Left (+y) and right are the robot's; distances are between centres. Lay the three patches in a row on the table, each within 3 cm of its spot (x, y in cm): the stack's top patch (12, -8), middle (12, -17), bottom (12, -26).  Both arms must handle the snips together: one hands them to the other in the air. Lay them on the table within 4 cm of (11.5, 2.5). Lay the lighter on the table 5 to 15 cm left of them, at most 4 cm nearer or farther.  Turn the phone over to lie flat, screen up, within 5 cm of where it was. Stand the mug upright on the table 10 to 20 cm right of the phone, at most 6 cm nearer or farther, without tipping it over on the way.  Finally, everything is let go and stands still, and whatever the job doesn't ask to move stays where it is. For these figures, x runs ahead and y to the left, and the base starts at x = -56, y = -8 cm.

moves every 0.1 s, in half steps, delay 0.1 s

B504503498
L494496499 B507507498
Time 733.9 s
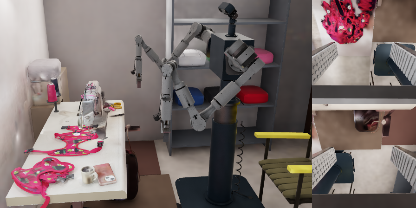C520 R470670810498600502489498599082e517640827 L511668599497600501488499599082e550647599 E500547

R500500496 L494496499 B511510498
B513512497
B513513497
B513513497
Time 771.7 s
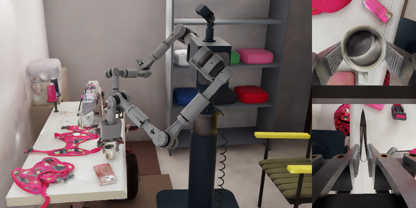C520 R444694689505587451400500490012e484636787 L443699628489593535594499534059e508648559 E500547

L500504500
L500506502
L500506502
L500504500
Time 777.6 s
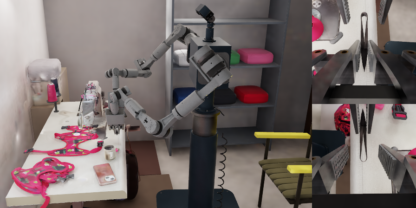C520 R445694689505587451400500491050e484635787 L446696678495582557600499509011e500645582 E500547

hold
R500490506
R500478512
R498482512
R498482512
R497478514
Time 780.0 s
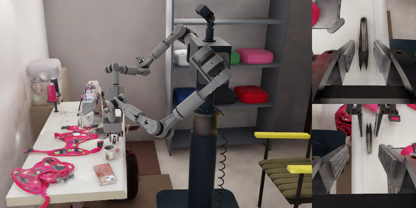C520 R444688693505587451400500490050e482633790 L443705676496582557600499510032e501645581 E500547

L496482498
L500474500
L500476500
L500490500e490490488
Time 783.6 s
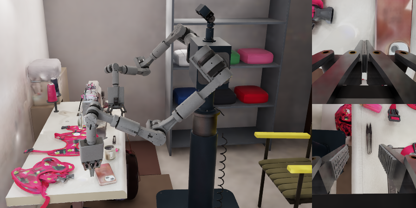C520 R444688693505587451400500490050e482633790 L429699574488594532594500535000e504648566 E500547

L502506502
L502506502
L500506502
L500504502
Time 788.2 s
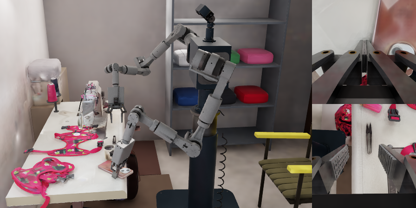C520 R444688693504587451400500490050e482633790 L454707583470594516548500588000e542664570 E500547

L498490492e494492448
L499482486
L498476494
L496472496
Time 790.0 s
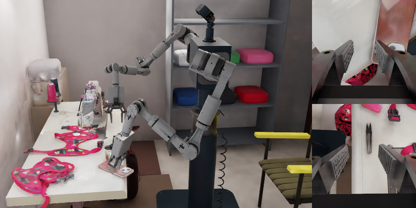C520 R444688693504587451400500490050e482633790 L454698581471594516547499588036e537661557 E500547

hold
L500500500498500502500e502500498
L502502498494502502500e502498496
L504504496486502499500e496496494
L504506492480502501500e496496490
L506506492476506503500e500496488
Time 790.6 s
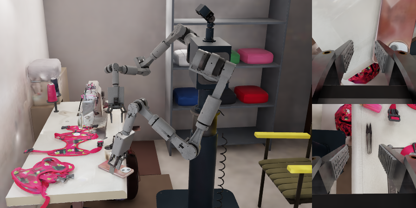C520 R444688693504587451400500490050e482633790 L454698581470595510548506587036e536660556 E500547

L508504492472506505500e499494486
L508504494468508509500e499492482
L510502496466510511500e499492482
L512498500465510513500e499492484
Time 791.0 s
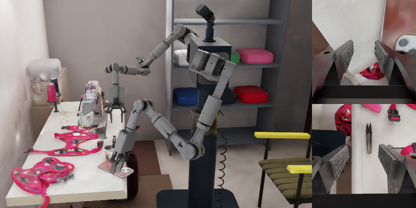C520 R444688693504587451400500490050e482633790 L455699579465593490551528581036e536659553 E500547

L514496509465512515500e499492484
L516496513467516517500e499492484
L517494519471518519500e501492482
L523494525473518519500e501492484
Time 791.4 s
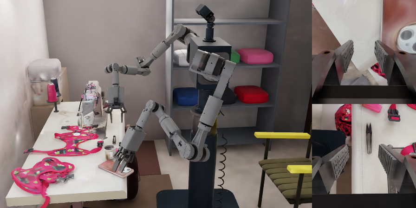C520 R444688693504587451400500490050e482633790 L458698580452583471552553566036e535657550 E500547

L529494531477520519500e503494486
L533496535481522519500e505494484
L535498535485522517500e505494486
L537498533489520516500e504496488
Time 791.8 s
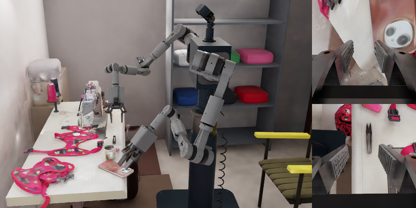C520 R444688693504587451400500490050e482633790 L464696587434568467551572547036e536656546 E500547

L539500532491518514500e504496490
L537502529494518510500e504498492
L531502525496514508500e504498492
L525502519498510506500e502498496
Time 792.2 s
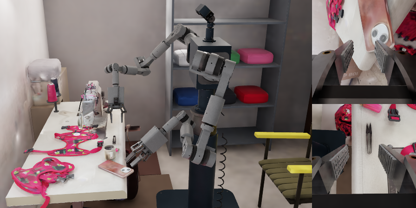C520 R444688693504587451400500490050e482633790 L471695593425560472549579538036e537655544 E500547

L516502513500508502500e502498496
L506502504e502500496
hold
hold
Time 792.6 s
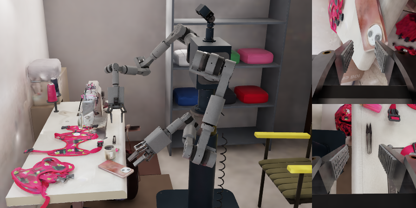C520 R444688693504587451400500490050e482633790 L473696594423559474549579536036e537655544 E500547

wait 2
L502504502498500502500e500502504
L506512500494502506500e496500506
L508524500490504510500e488498504
L508532500485508513500e484498507
L508534500483512519500e480498507
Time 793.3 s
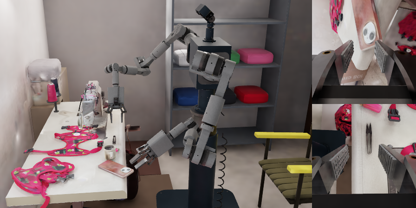C520 R444688693504587451400500490050e482633790 L475700594420553473545584530036e536655544 E500547

L508534498481516523500e478498509
L508530498481522527500e476496509
L506524498483528531500e474496509
L502518500485532531500e476496509
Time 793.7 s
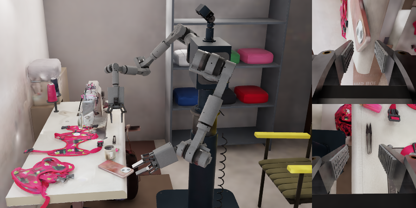C520 R444688693504587451400500490050e482633790 L476707594406530481528595512036e530654547 E500547

L502512504489534532500e478496509
L502506506491534530500e480498509
L504502508493534524500e482496507
L504500508495530520500e486496503
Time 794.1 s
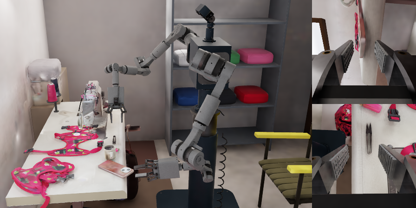C520 R444688693504587451400500490050e482633790 L477708595400508505508600502036e526654549 E500547

L502500508497524514500e490498504
L502500504500514508500e494498502
L502500502e498500502
hold
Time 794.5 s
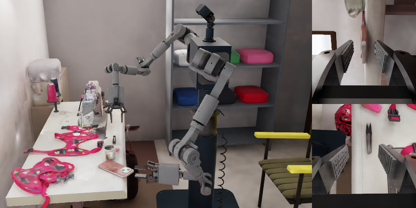C520 R444687693504587451400500490050e482633790 L477708595401500516500600500036e524653549 E500547

hold
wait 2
L488502502e492496500
L464502509e478492503
L458500510e476490503
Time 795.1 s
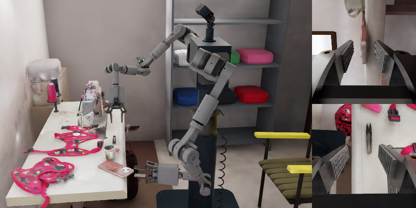C520 R444687693504587451400500490050e482633790 L475708596401500516500600500036e524653549 E500547

L478496505e486494501
L496498502
hold
hold
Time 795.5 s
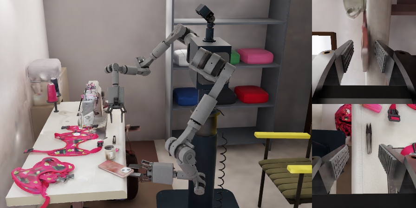C520 R444687693504587451400500490050e482633790 L470708597401499516499600500036e521652550 E500547

hold
L500500500500500500463
L500500500500500500463
L500500500500500500475
L500500500500500498490
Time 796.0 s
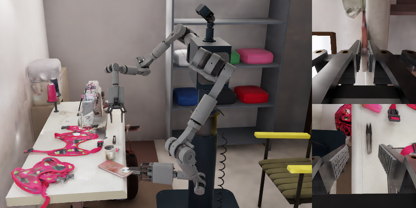C520 R444687693504587451400500490050e482633790 L470708597401500516500600500010e521652550 E500547

L500500500500500500490
L500500500500500500490
hold
hold
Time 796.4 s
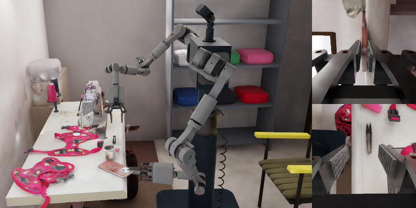C520 R444687693504587451400500490050e482633790 L470708597401500516500600500010e521652550 E500547

hold
hold
L502496488
L505492478
L505494480
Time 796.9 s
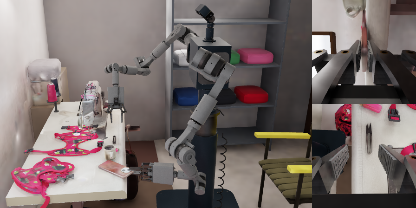C520 R444687693504587451400500490050e482633790 L471708595401500516501600500010e520651549 E500547

L503486484496500502490
L503476486492500502490
L500486492
L498484498482500503490
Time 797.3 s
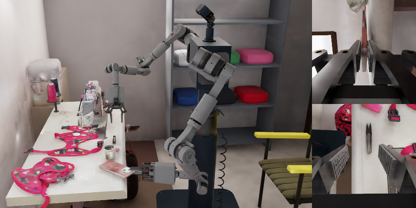C520 R444687693504587451400500490050e482633790 L472705592401501516501600497010e519649546 E500547

L498474500468498505490
L498484500482498503490
L498486500482500503490
L500476500468498505490
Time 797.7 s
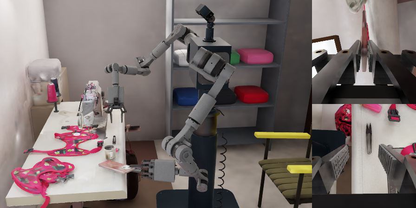C520 R444687693504587451400500490050e482633790 L472701592401501515498598479010e517648546 E500547

L498474500464498505490
L496476500466498505490
L496478500466498505490
L496478502466498505490
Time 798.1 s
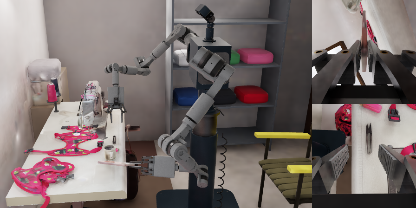C520 R444687693504587451400500490050e482633790 L471696592401501513495588453010e513646547 E500547

L496478502466498505490
L496480500464500505490
L496482500464500505490
L496484500466498505490
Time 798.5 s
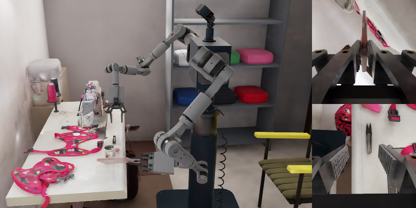C520 R444687693504587451400500490050e482633790 L470692591401501512492571430010e509644549 E500547

L498486502466498505490
L498486502464498505490
L498488502464498503490
L498488502466498503490
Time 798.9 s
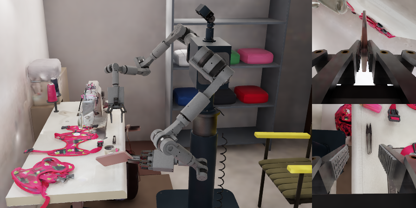C520 R444687693504587451400500490050e482633790 L470689591401501510492548413010e505643552 E500547

L498490502466498505490
L498492502466500505490
L500494502464500503490
L498496500464498503490
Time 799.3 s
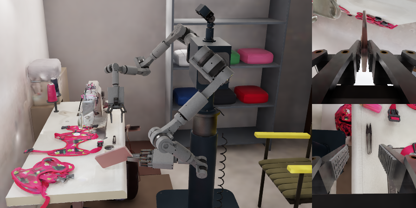C520 R444687693504587451400500490050e482633790 L470687591400501509492522403010e503642555 E500547

L498498502466498503490
L498498502464498503490
L498500500464498503490
L498500502466498503490
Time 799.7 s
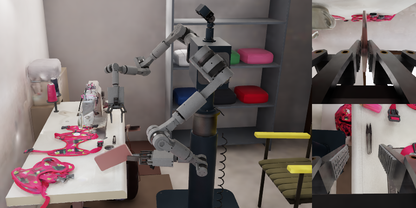C520 R444687693504587451400500490050e482633790 L469686591400501507493493400010e501642559 E500547

L500502502466498503490
L500504502464500503490
L498506502464500503490
L498506502464498503490
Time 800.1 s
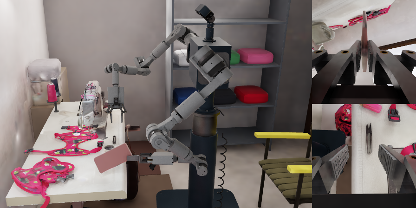C520 R444687693504587451400500490050e482633790 L469687591400501505495465406010e499642564 E500547

L500508502464498503490
L500510502466498501490
L498512500464498501490
L498514500464498503490
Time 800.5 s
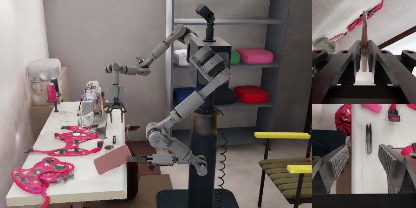C520 R444687693504587451400500490050e482633790 L469689591400501503497440420010e499643568 E500547

L498516502464498503490
L500516502464500501490
L500518502466500501490e506506512
L498520502464498501490
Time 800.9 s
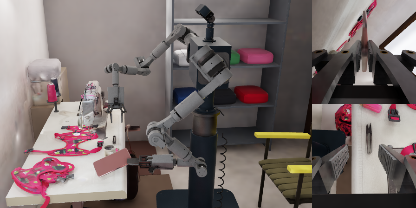C520 R444687693504587451400500490050e482633790 L469693591400501502498420440010e500644573 E500547

L498520500464498501490
L500520502466498501490
L500510502482498501490
L500510502484500499490
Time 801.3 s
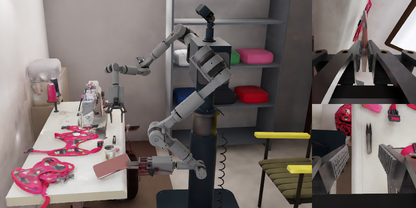C520 R444687693504587451400500490050e482633790 L468697591400501501499407462010e502646577 E500547

L500516500474500499490
L500512502478500501490
L500512502480498501490
L500512500480498499490
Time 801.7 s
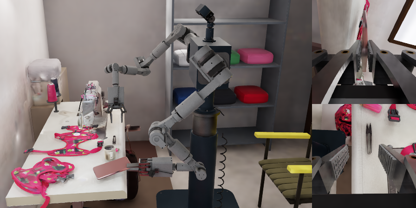C520 R444687693504587451400500490050e482633790 L468700591400501500499402478010e503647580 E500547

L500510500484500499490
L498510500484500501490
L500506502490500500490
L500506502496500500490
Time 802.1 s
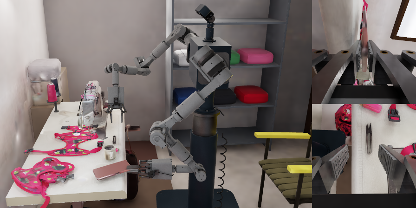C520 R444687693504587451400500490050e482633790 L468702591400501499499400490010e504648582 E500547

L500508500496500500490
L500506500496500500490
L500506500496500500490
L500506500496500500490e506504488
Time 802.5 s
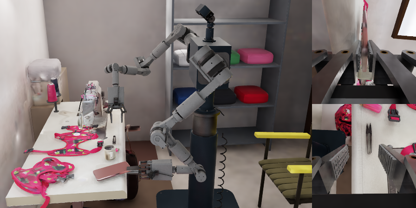C520 R444687693504587451400500490050e482633790 L468704591400501499499400493010e505648582 E500547

L500506500e507504486
L500506496498498500490
L500504500496500500490
L500504500
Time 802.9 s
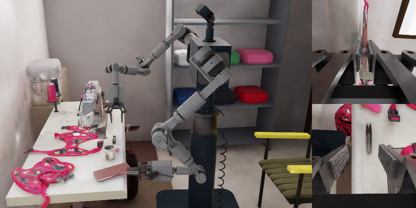C520 R444687693504587451400500490050e482633790 L468705591400501499499400495010e506649581 E500547

L500504500498500502490
L500502500
L500504500496500500490
L500504500
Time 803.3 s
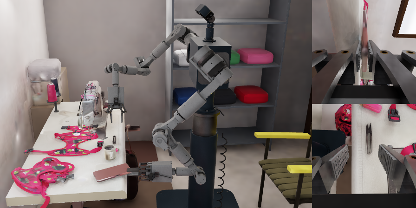C520 R444687693504587451400500490050e482633790 L468706591400500499500400497010e507650581 E500547

L500504500
L500504500498500500490e504504488
L502504500496500500490e504504488
L500504498
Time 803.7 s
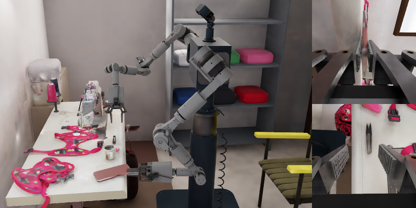C520 R444687693504587451400500490050e482633790 L468707592400501500499400499010e507650581 E500547

hold
hold
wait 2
L500500500500500500532
L500500500500500500532
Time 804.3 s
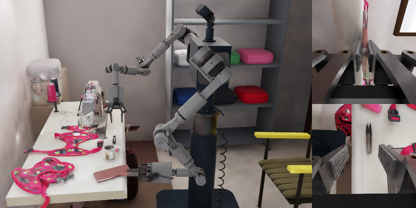C520 R444687693504587451400500490050e482633790 L468707591400500499500400500012e508650580 E500547

L500500498500500500528
L502500500500500500509
hold
hold
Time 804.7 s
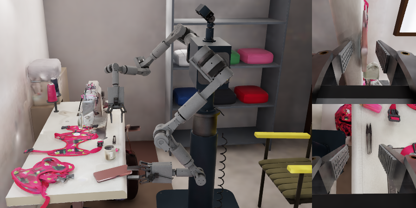C520 R444687693504587451400500490050e482633790 L468707591400500499500400500040e508650580 E500547

hold
L510500498
L520500501
L522500501
L522500501
L518500501
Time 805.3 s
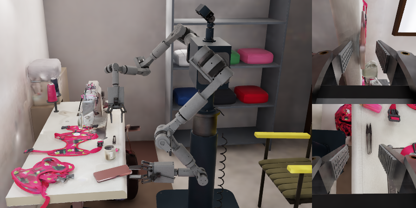C520 R444687693504587451400500490050e482633790 L471707591400499499501400500040e509651580 E500547

L516502501
L514502501
L510500500
L508498500e505502486
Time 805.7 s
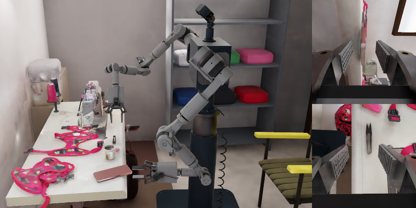C520 R444687693504587451400500490050e482633790 L474707592400500499500400500040e511652580 E500547

L510496498e505502486
L510496496
L504498500
L506488500
